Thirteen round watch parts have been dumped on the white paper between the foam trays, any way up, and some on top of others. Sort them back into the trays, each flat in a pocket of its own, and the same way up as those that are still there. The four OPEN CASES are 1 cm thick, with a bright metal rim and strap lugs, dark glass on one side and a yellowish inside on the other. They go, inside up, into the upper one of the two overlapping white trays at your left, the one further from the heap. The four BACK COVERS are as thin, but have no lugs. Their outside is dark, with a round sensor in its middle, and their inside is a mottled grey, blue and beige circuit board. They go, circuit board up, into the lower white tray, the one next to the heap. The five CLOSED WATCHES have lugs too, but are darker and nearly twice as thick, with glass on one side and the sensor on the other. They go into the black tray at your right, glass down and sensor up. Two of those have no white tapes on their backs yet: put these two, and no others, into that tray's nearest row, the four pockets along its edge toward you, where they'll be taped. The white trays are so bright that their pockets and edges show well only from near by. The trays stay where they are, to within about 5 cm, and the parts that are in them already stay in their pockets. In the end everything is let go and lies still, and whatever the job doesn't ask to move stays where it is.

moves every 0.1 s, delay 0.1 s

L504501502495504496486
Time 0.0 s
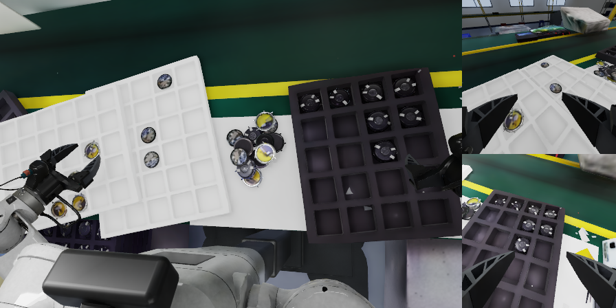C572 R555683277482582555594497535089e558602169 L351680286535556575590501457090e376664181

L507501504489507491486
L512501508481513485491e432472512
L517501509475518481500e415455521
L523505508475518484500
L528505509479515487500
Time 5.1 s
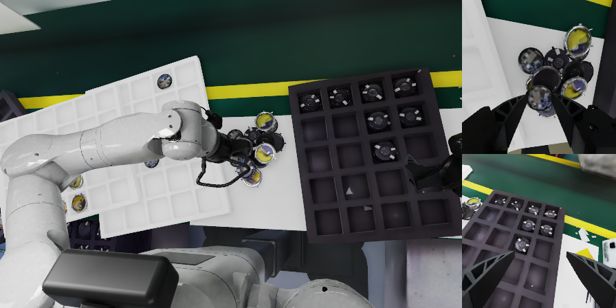C572 R555683277482582555594497535089e558602169 L446706281515599495599485504049e358634268

L450492482506536507490e470468490
L440502479505533509490e466468483
L447501484505529508490
L464500489504519505490
L478500491502511503490
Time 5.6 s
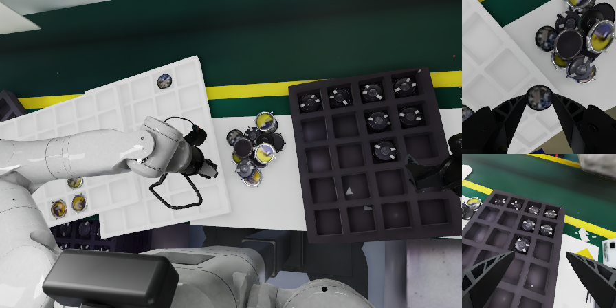C572 R555683277482582555594497535089e558602169 L425703274502600499587498451049e348623264

L490500496501505501490e495489497
L497500499e499491502
L498499502
hold
hold
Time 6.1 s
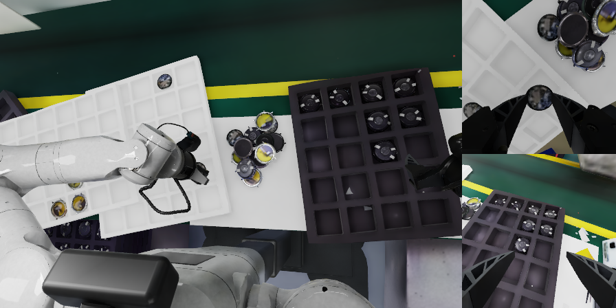C572 R555683277482582555594497535089e558602169 L421703272500600500584500445049e345620262

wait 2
L502506501
L504512502500499501490
L503516500
L501517499e506501506
L500515499e504498505
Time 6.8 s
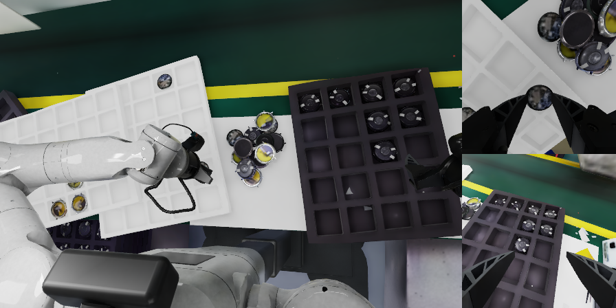C572 R555683277482582555594497535089e558602169 L422708273500600500584500446049e346622263

L499510501
L500506502
L500505500
L500503499500500500514
L500502499500500500509
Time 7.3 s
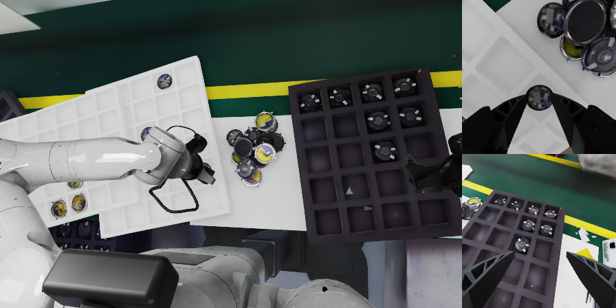C572 R555683277482582555594497535089e558602169 L422712273499600501584501446050e347622264

L501501499499500500505
hold
hold
hold
hold
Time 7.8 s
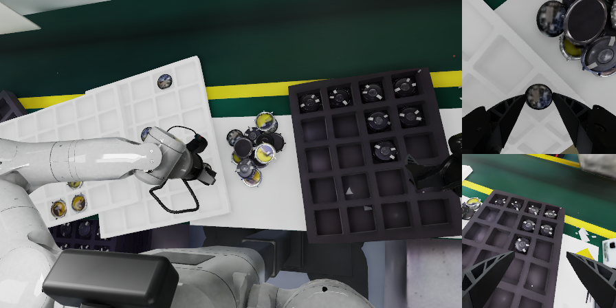C572 R555683277482582555594497535089e558602169 L422712273499600500584500446058e348622265

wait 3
L500490500501502500500
L500479500502503500500
L520475507505508501518
L540478512508512501518
L557484514509514500512
L560488513508514500500e561486542
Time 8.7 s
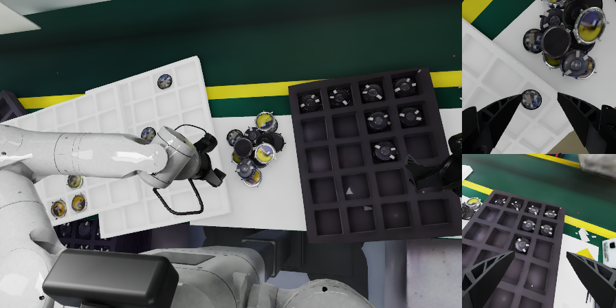C572 R555683277482582555594497535089e558602169 L432704275499600507577505436074e357619272

L560490512507514501500e565480538
L556490515508514502500
L547492512507511501500
L540493509506509500500e544482512
L526495507504506500500e533476508
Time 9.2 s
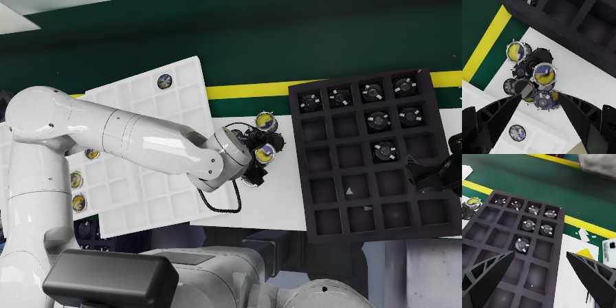C572 R555683277482582555594497535089e558602169 L459700279501598518561513422075e384615285

L515495507503504501500
L506497505
L502499502
hold
hold
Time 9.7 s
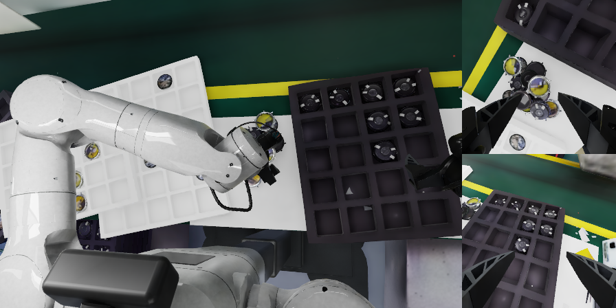C572 R555683277482582555594497535089e558602169 L465698281501598520557516420075e392610287

L500508503501499500488
L501517506501499500488
L500523504500499500492
L499523504e508502500
L499519502e508499501
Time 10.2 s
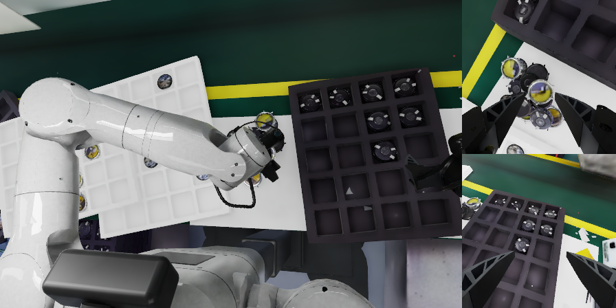C572 R555683277482582555594497535089e558602169 L466705283502598521558516420064e393613287

L499513505
L500509503
L499507501
L499504500
hold
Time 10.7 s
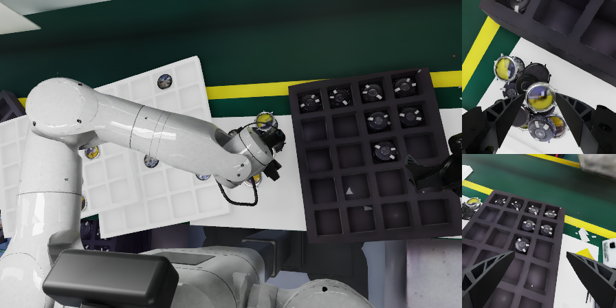C572 R555683277482582555594497535089e558602169 L465710284501598521558517420064e395613287

L500501500500500501472
L500500500500500500472
L500500500501500500483
L499500500500500500484
L499500500500500500484
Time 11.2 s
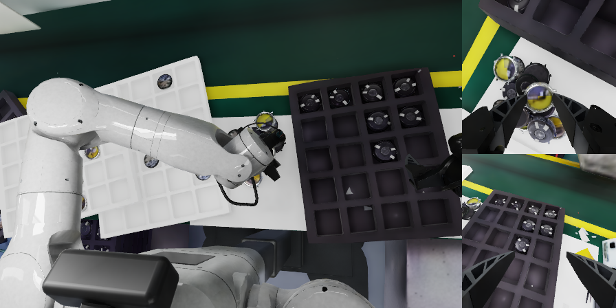C572 R555683277482582555594497535089e558602169 L465710284501598522558517421053e394613287

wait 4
L500489500
L500478500
L483472504499497500490
L463474506498494500490
L445484508498493500490
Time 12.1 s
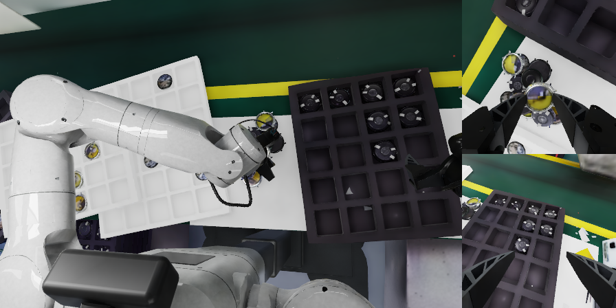C572 R555683277482582555594497535089e558602169 L461703284500598519560515422053e389609286

L437492508498494500490
L432498507497493500490
L432498507497492500490
L432497506497492500490
L432497506498492500490
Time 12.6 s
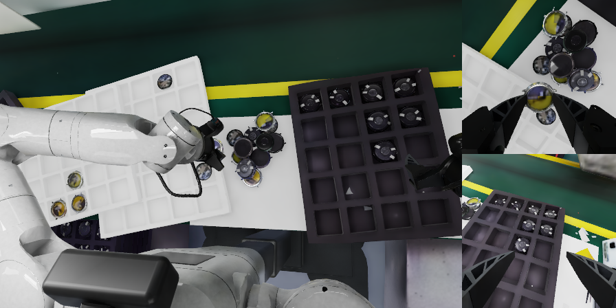C572 R555683277482582555594497535089e558602169 L429700287498599514568511428053e358603275

L432497506498492500490
L432498505497492500490
L432498506497492499490
L432498507497491499490
L431497507498491500490
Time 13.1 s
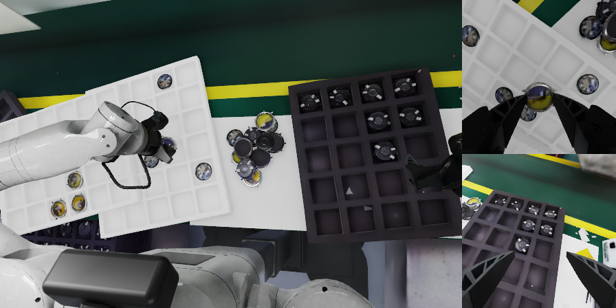C572 R555683277482582555594497535089e558602169 L396699290498600508575507435053e335602250

L431495509499492501490
L431492513500492501490
L428491515500492501490e498473476
L435490514500493501490
L448492512500494501490
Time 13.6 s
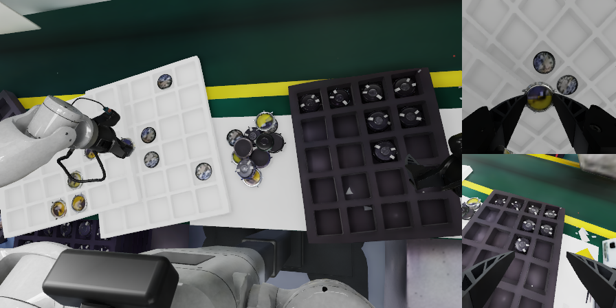C572 R555683277482582555594497535089e558602169 L363700292497600502583503444053e330590235

L468495508500496500490e503485499
L479497505e507479507
L488497502
L494498501
L498499502
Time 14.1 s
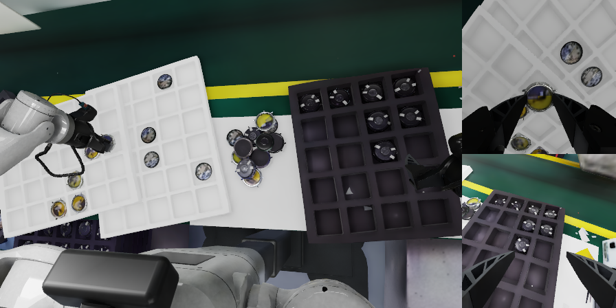C572 R555683277482582555594497535089e558602169 L351698294497600501585503448053e331585234

L499499502
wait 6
L499506501500499500490
L498512502
L499516500e507494517
L500517498e510490521
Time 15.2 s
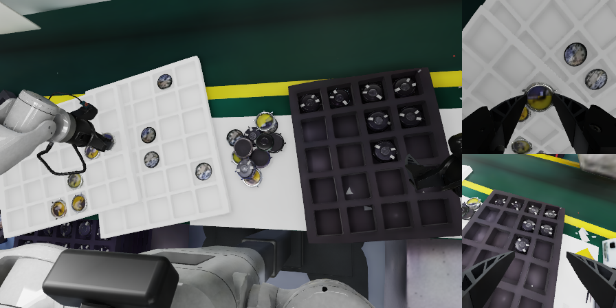C572 R555683277482582555594497535089e558602169 L351701296498600502586503449053e332586235

L497514497
L498512497
L499507499e507493513
L500505499e509490513
L497502498499500501514
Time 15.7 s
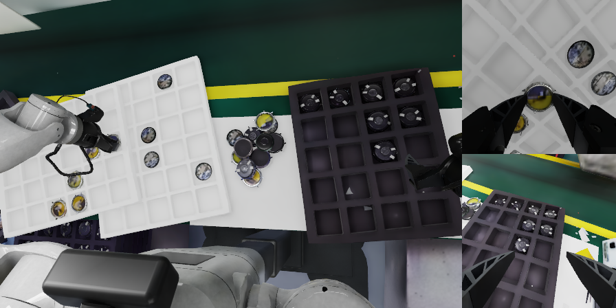C572 R555683277482582555594497535089e558602169 L351706296498600502586503449053e335583242

L499502498499500501506
hold
hold
hold
hold
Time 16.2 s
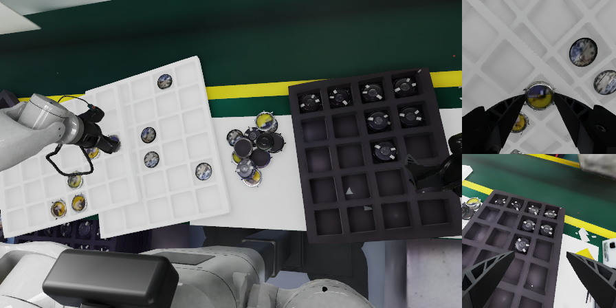C572 R555683277482582555594497535089e558602169 L350706296497600501586504449059e336581244

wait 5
L500488500
L500477500500499499500
L519473506501495499517
L537476508501491500517e514480509
L556486509501491499511e522481526
L560496508500492500500
